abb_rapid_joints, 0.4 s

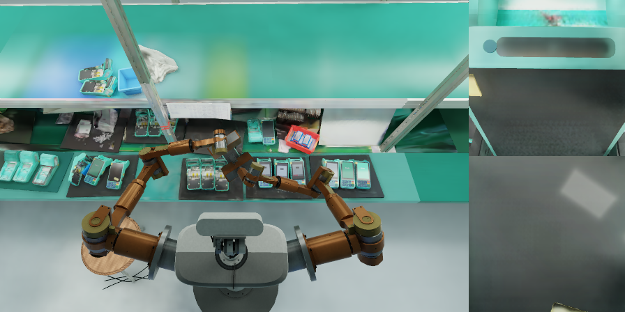R joints 148 -93 -138 -99 9 93 38, 469 13 144, 73 27 -63, 50 -84 22, 74. L joints 19 93 -30 -83 -53 99 -118, 499 39 164, 23 -8 -97, 52 -83 19, 84. Camera -137 -21 1327, 46 2 -89, 1 -100 -1
T_ROB_R: MoveAbsJ [148.3,-92.6,-137.9,-98.8,9.4,92.9,38.2], vmax, fine, tool0;
T_ROB_R: g_MoveTo 74.0;
T_ROB_L: MoveAbsJ [18.5,92.7,-30.3,-83.0,-52.5,98.7,-117.5], vmax, fine, tool0;
T_ROB_L: g_MoveTo 83.8;

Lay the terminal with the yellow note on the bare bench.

T_ROB_R: g_MoveTo 59.2;
T_ROB_L: MoveAbsJ [18.7,92.8,-30.1,-82.6,-52.4,98.3,-117.3], vmax, fine, tool0;
T_ROB_L: g_MoveTo 80.8;
